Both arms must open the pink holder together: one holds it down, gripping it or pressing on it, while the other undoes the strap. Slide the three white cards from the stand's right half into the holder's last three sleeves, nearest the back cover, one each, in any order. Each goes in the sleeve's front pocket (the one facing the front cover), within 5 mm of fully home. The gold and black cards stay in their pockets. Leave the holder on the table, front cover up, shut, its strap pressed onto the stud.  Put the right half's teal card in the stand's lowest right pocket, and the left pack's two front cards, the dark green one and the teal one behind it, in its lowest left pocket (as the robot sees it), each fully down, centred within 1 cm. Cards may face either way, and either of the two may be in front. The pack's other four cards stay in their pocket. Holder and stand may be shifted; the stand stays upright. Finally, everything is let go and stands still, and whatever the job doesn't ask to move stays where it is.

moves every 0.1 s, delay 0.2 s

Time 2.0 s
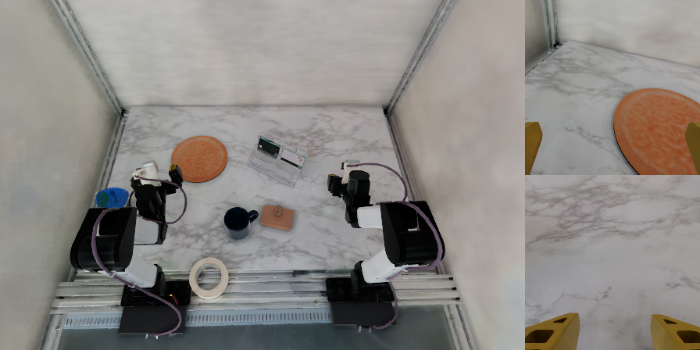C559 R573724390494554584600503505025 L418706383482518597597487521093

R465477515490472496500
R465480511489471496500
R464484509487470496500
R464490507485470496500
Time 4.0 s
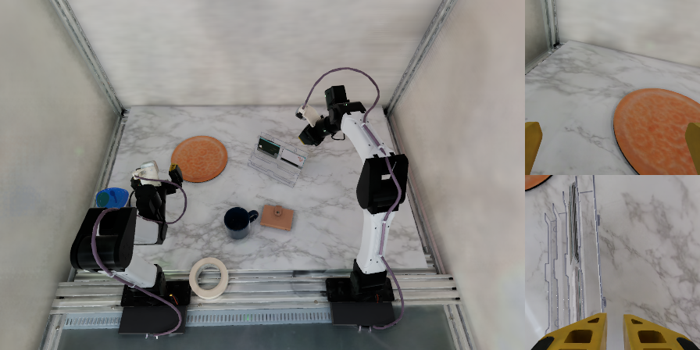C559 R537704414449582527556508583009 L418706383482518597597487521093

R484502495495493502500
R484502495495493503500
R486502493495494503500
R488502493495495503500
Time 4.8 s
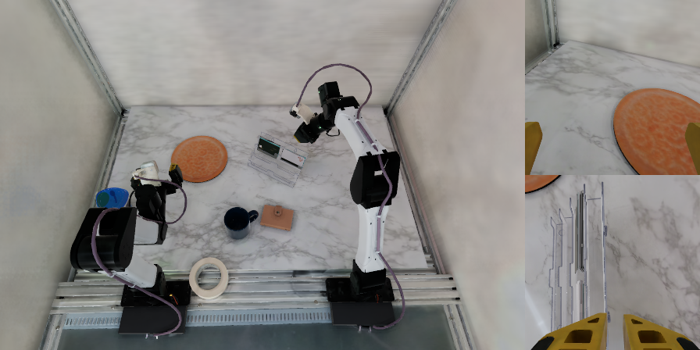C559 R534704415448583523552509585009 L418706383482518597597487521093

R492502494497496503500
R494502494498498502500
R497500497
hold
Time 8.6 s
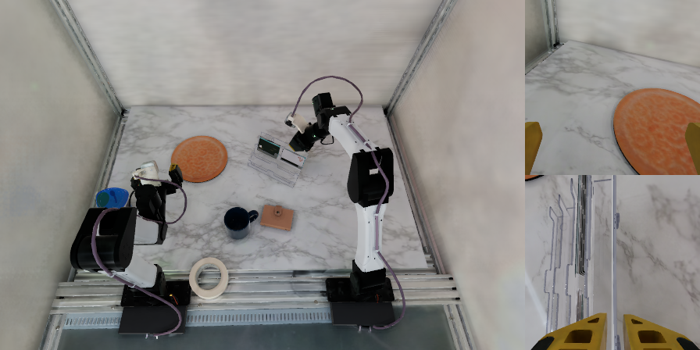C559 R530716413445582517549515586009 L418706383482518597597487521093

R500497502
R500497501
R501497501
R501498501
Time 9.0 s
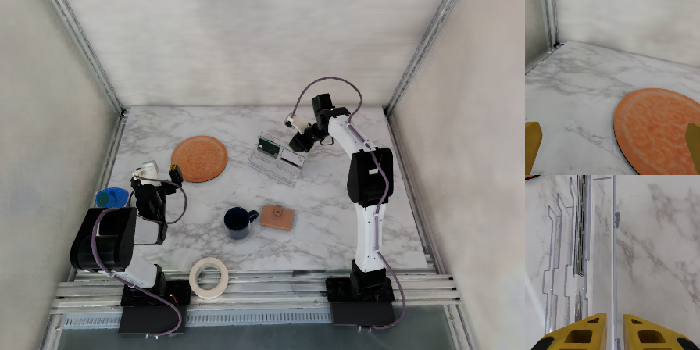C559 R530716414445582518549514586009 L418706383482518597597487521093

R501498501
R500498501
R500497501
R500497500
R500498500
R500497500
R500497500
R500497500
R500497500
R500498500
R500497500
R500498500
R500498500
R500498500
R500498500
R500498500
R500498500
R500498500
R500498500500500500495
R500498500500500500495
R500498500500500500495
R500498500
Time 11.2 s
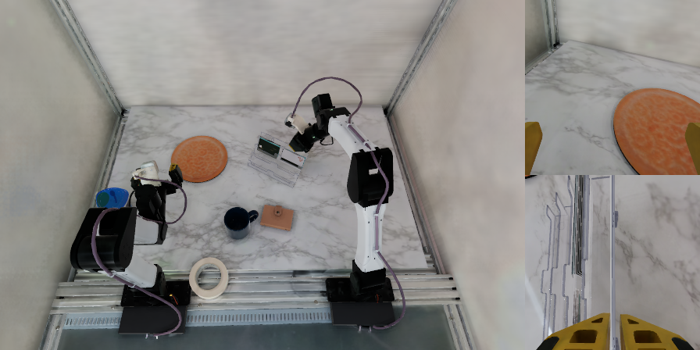C559 R530716414445582518549514586002 L418706383482518597597487521093

hold
R500498500
R499497500500500500504
R499496500
R497496500
R494495500
R489495499
R485495499
R479495499
R477496500
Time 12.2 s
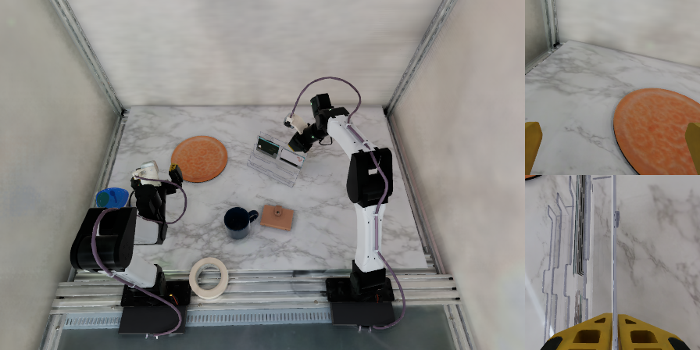C559 R528716413445582517549514586002 L418706383482518597597487521093

R476496501
R478497502
R483498505
R486499507
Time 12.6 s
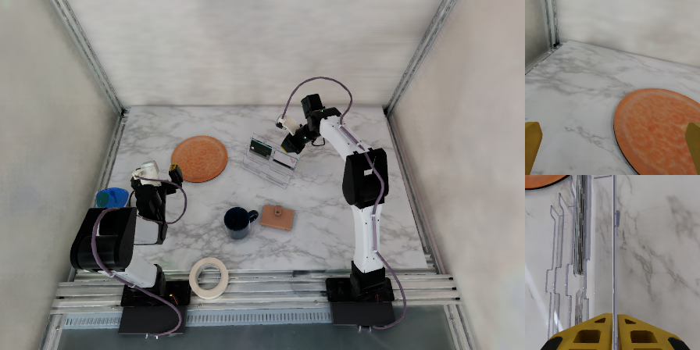C559 R521715411446582516548515587002 L418706383482518597597487521093

R488499508502502501500
R488500508502502501500
R489501508502502501500
R488501508
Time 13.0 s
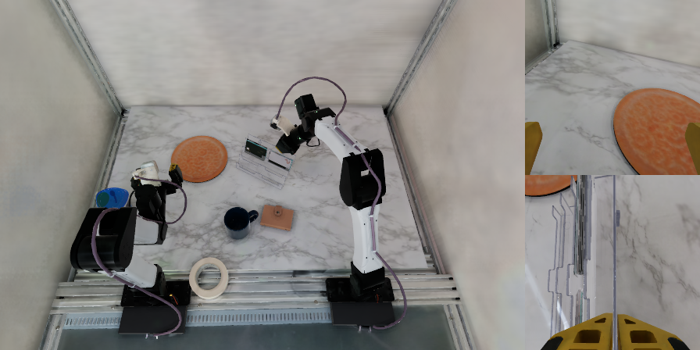C559 R518715410446583516548515586002 L418706383482518597597487521093

R488502509
R488503509
R491503509
R493503510
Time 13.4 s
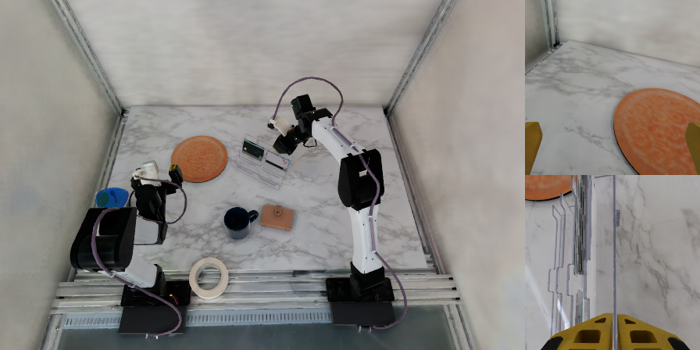C559 R515715409446583516549514586002 L418706383482518597597487521093

R495503510
R496503510
R496503510
R496503510
R495504509
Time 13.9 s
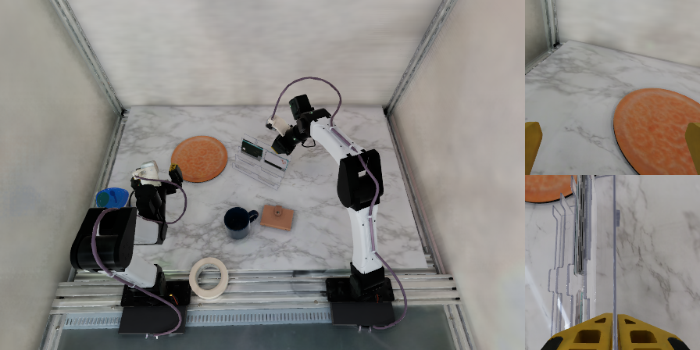C559 R514715410447583517549514586002 L418706383482518597597487521093

R496504506
R497503504
R497503503
R498503502
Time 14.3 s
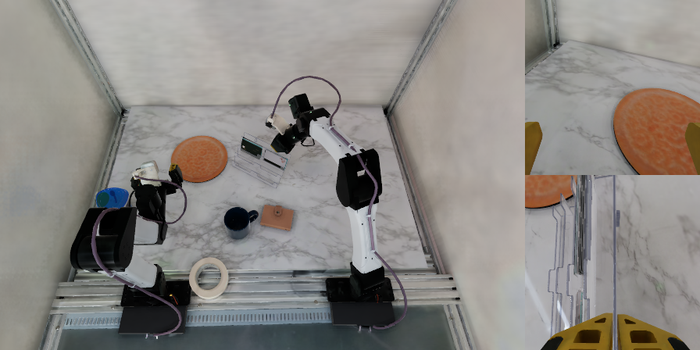C559 R514715411447583518550514585002 L418706383482518597597487521093

R498503501
R499502500
R499502499
R500502499
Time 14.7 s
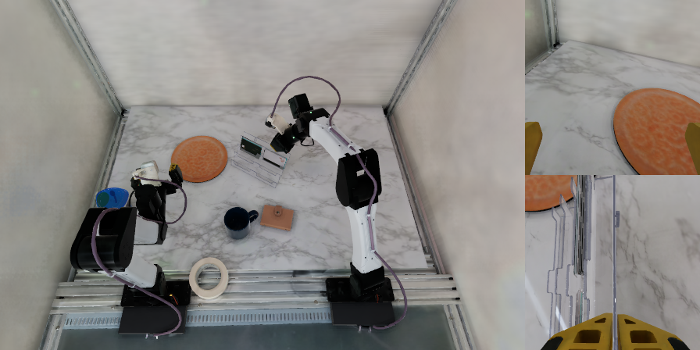C559 R513715412446582519550514585002 L418706383482518597597487521093

R500502499
R500502499
R500502499
R500502499
R500502499
R500502499
R501502499
R501502499
R501502499
R501502498
R501501499500499500514
R501501499500499499507
R501501498
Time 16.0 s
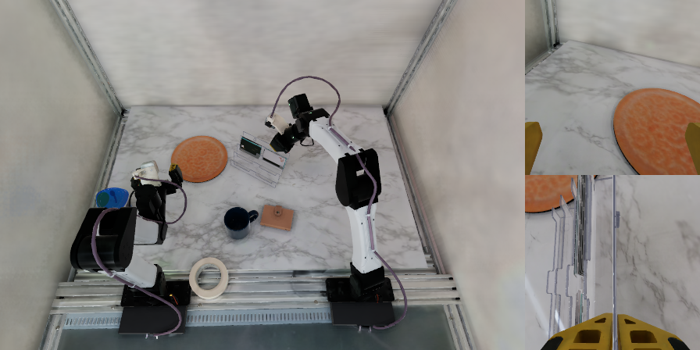C559 R513715412445581519549513586004 L418706383482518597597487521093

R502499496
R502498496
R502498496
R502498496
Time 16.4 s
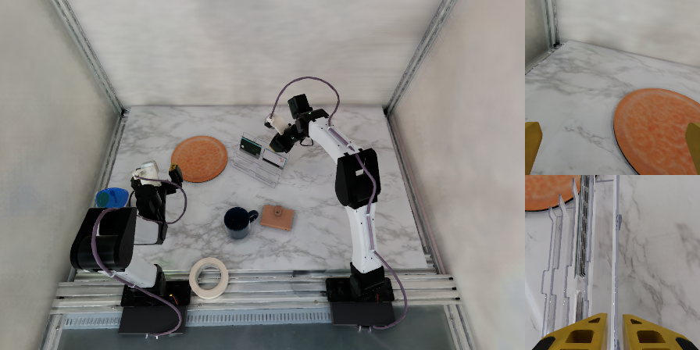C559 R513716413445581519548512587009 L418706383482518597597487521093

R502498496
R502498496
R506491496
R509485496
R517476492
R524467489
R521467490
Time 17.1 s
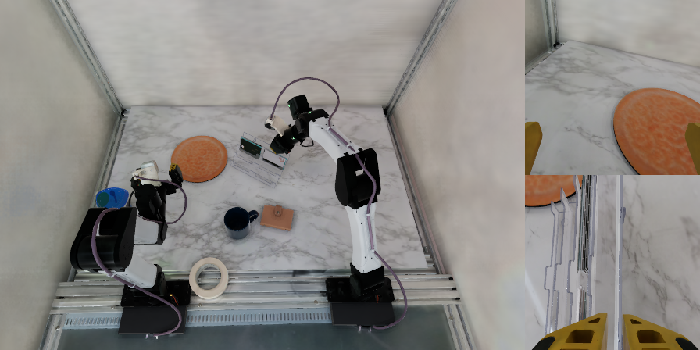C559 R513716411446582517548514586008 L418706383482518597597487521093

R516472493503500502500
R509483495
R505492494
R504494495
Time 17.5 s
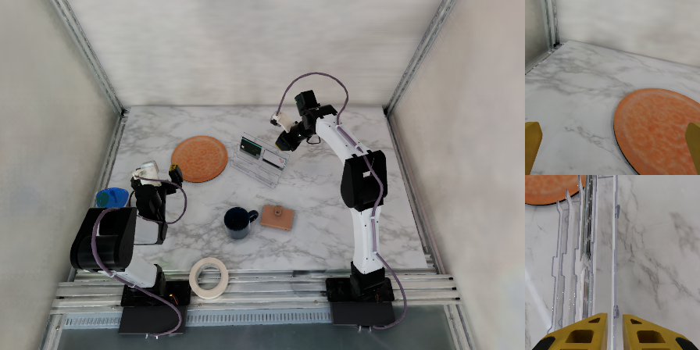C559 R518710410446582518549513586008 L418706383482518597597487521093

R504492497
R504490498
R503490499
R502492500
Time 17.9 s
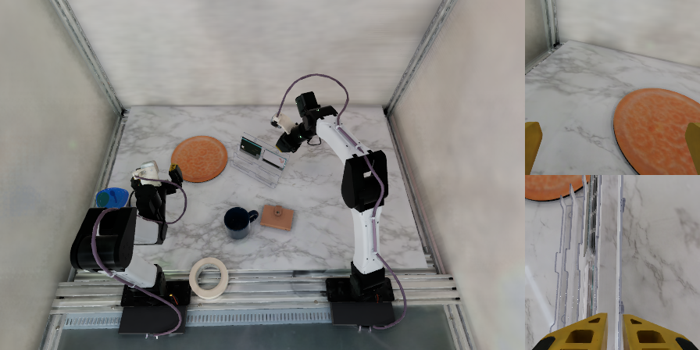C559 R519710409446582517549514586008 L418706383482518597597487521093

R500498499
R499502500
R500503500
R500503500
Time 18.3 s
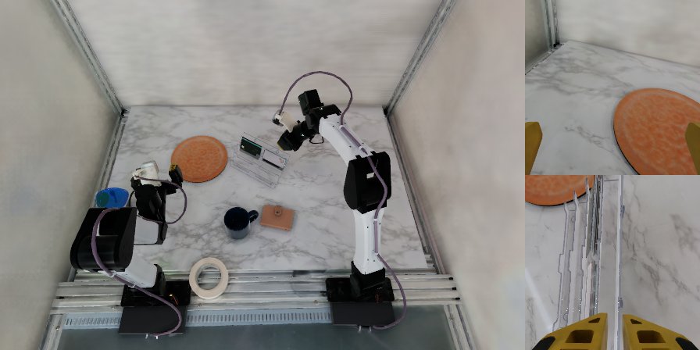C559 R519707409445581518548513587008 L418706383482518597597487521093

R500503500
R500503500
R500502501
R500502501
R499502501
R500502501
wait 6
R500501495500500499540
R500499489500499498540
R501497475501496497540
R502489464503494496540
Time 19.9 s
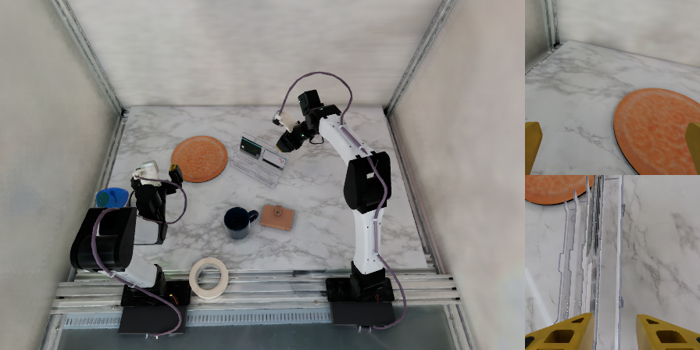C559 R519709408445582517548514586047 L418706383482518597597487521093

R501481469506494497536
R498477469509493497517
R499484466508492496500
R502493465507492495500
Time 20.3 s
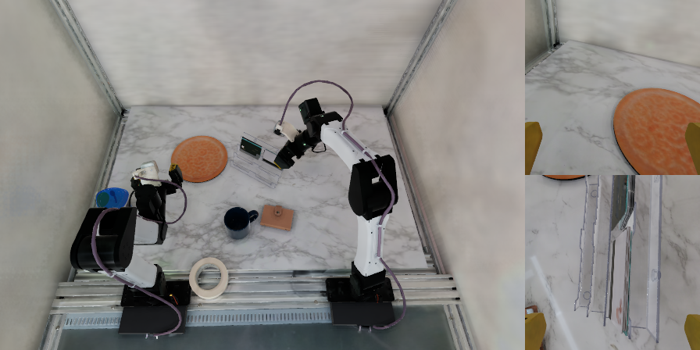C559 R520708397446583513544515588092 L418706383482518597597487521093

R501499466507492495500
R501503466508492495500
R501504469509493495500
R501506469510492496500
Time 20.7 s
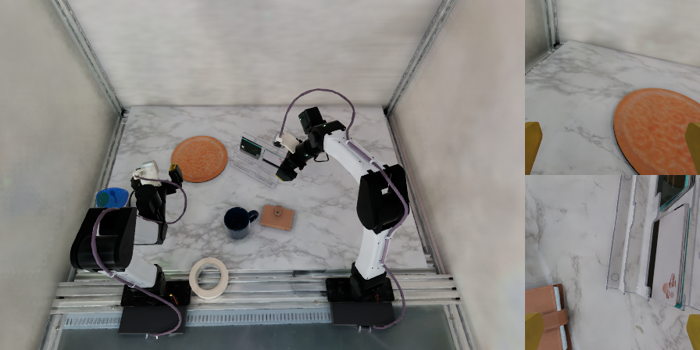C559 R521709385448585509538514591092 L418706383482518597597487521093

R501507471510493496500
R501508471510493497500
R500509471510493497500
R500509471510494497500
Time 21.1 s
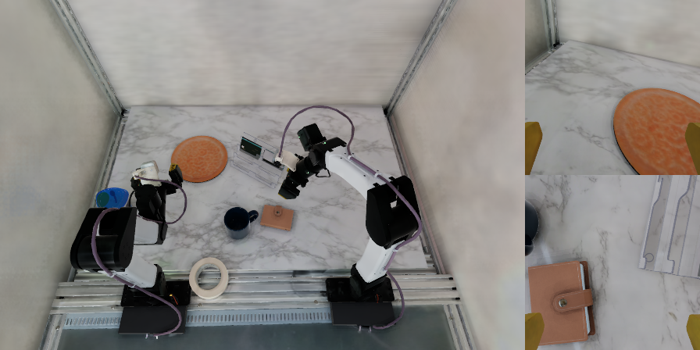C559 R523714370451587506531511595092 L418706383482518597597487521093

R500508474509494497500
R500503485509496498500
R500502490509497498500
R500502491508498498500
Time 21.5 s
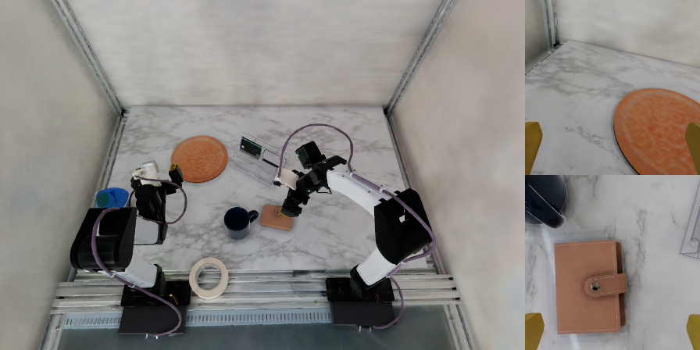C559 R523718358453588505524508597092 L418706383482518597597487521093

R500503489507498498500
R500502491507498499500
R500501494506499499500
R500501495506500499500
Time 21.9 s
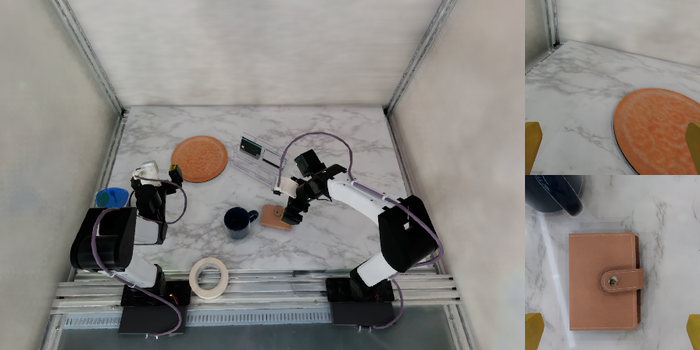C559 R523720354454589505522505597092 L418706383482518597597487521093

R500500496506500499500
R500500496506500499500
R500500497505500499500
R500500498505501499500
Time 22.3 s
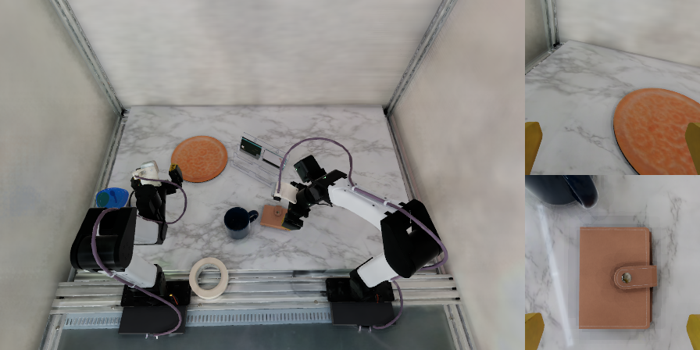C559 R524721350454589505519504598092 L418706383482518597597487521093

R500499500505501500500
R501498501505501500500
R500497503505502500500
R500497504505502500500
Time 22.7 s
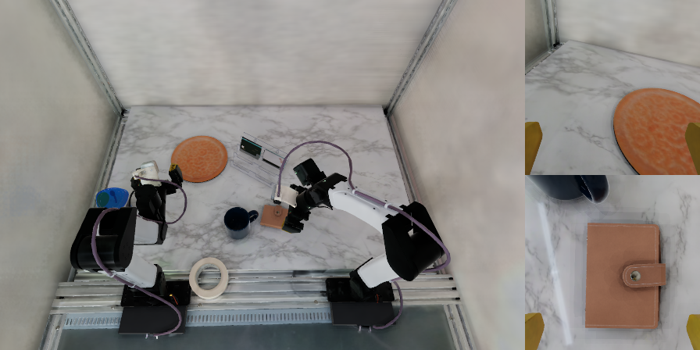C559 R524722349455589505518503598092 L418706383482518597597487521093

R500497504504502500500
R500497503504502500500
R500497503503502500500
R500498502
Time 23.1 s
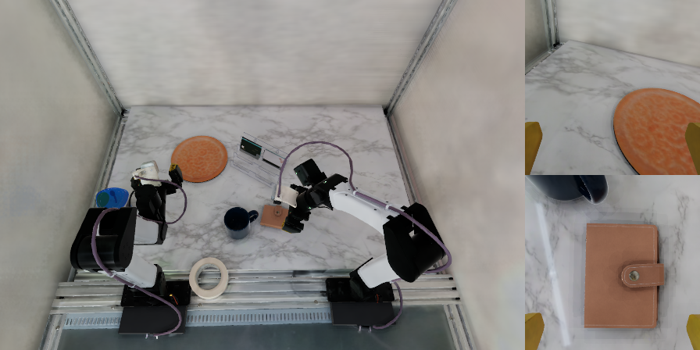C559 R524722349454589507519501598092 L418706383482518597597487521093

hold
hold
hold
hold
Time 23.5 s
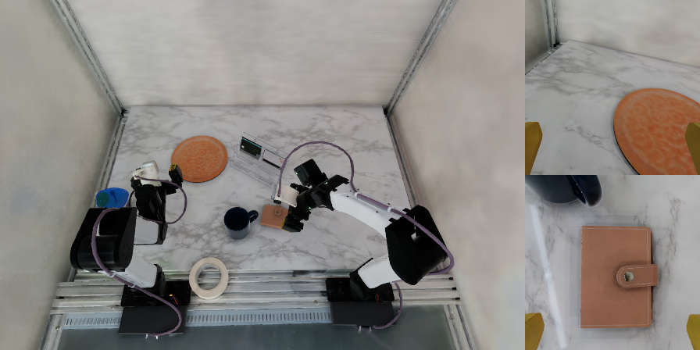C559 R524721350454589510520499598092 L418706383482518597597487521093

R499511500
R499521501
R499528501
R498529503
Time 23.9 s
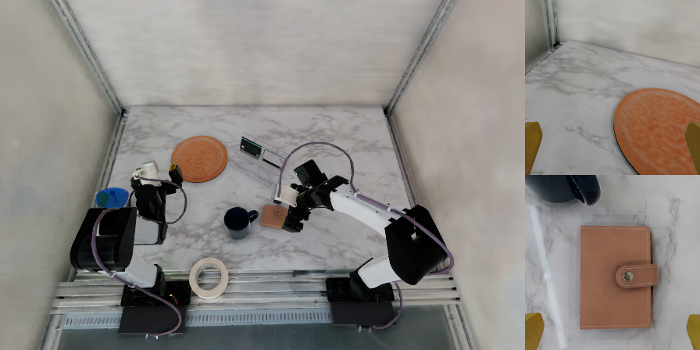C559 R524723350454588510520499598092 L418706383482518597597487521093

R497523504
R497516504500501500500
R497513504
R498512502
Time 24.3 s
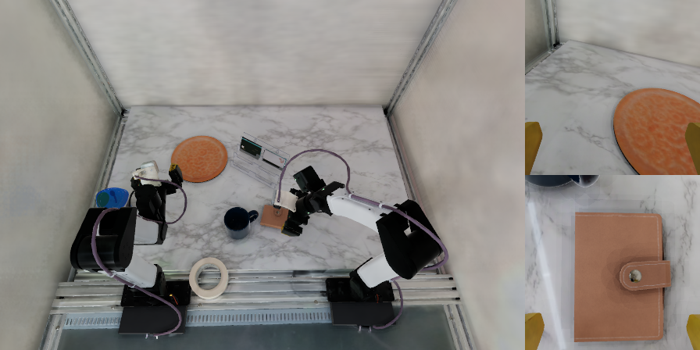C559 R524729350454588510520499598092 L418706383482518597597487521093

R499512501
R500513500
R500515500
R501518499
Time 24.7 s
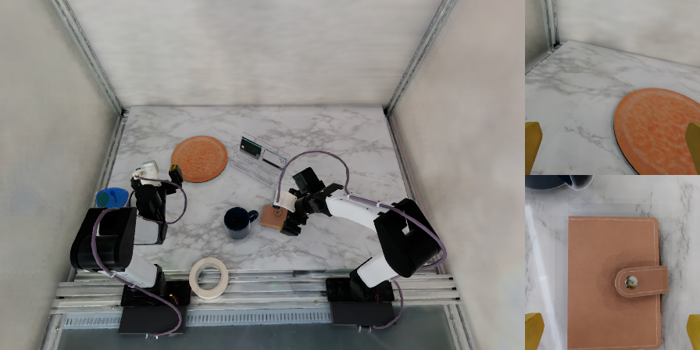C559 R523730351453588512521498598092 L418706383482518597597487521093

R501518499
R501515500
R500514500
R500515500
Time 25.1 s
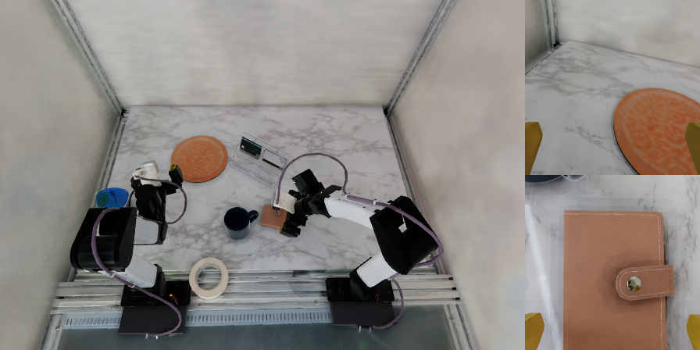C559 R523733350454588512521498598092 L418706383482518597597487521093

R501515499
R501513499
R501510499
R501508499
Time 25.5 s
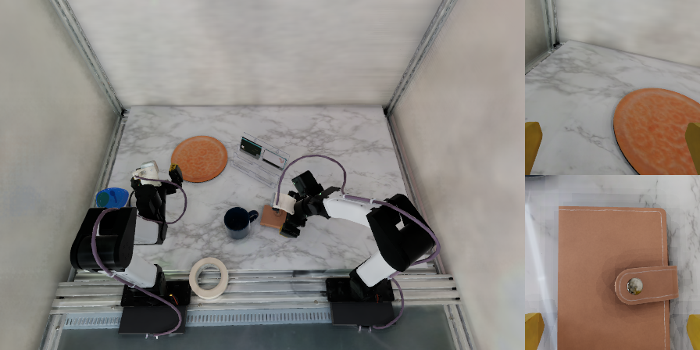C559 R523735351454588512521498598092 L418706383482518597597487521093

R501509499
R502509498498500498500
R502508498
R501504499
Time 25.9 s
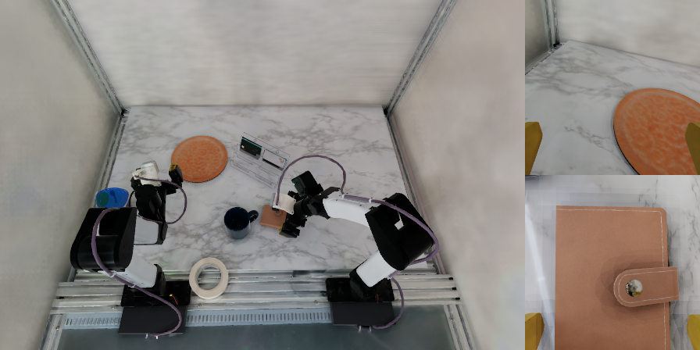C559 R523736351454588512521498598092 L418706383482518597597487521093

hold
hold
hold
hold
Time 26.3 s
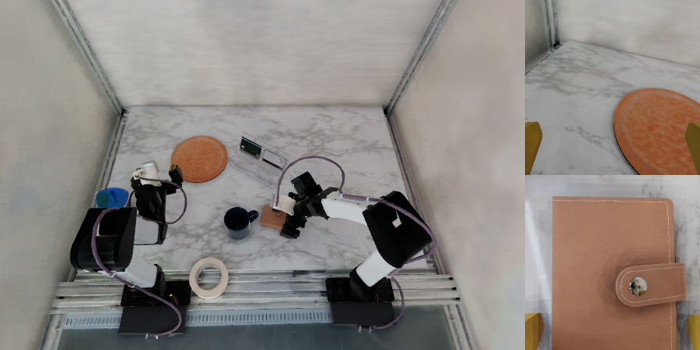C559 R523737350455589511521499598092 L418706383482518597597487521093

R500500500499499500495 L500500500500500500495
R500500500499500500495 L500500500500500500495
R500499500500500500495 L500500500500500500495
R500498501500500500495 L500500500500500500495
R500498501500500500495 L500500500500500500495
R499498501500500500495 L500500500500500500495
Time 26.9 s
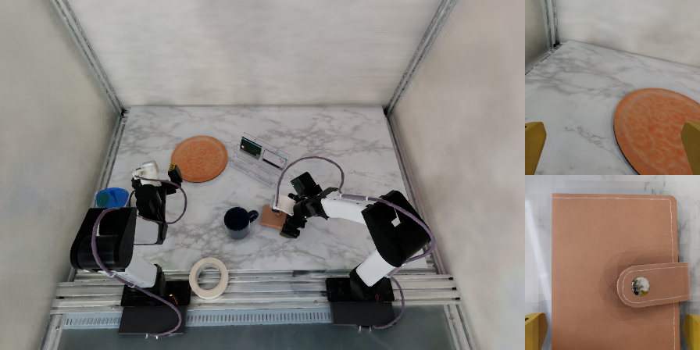C559 R524738350455589510521499598085 L418706383482518597597487521085

R499498501500500500495 L500500500500500500495
R499498501500500500495 L500500500500500500495
R499498501500500500495 L500500500500500500495
R499498501500500500495 L500500500500500500495
